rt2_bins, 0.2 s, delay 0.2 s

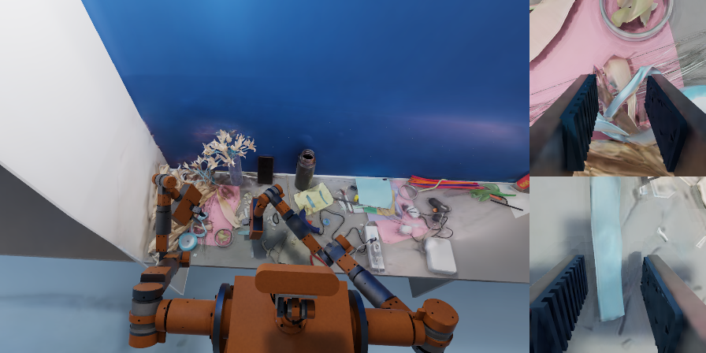R 427 140 36, 0 20 -98, 100 7 1, 32. L 441 371 100, -12 -40 -91, -96 29 0, 29. Camera -91 47 1273, 55 3 -84, 5 -100 -1

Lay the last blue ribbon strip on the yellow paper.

0 127 126 126 128 128 128 164 128 128 128 128 128 128 172
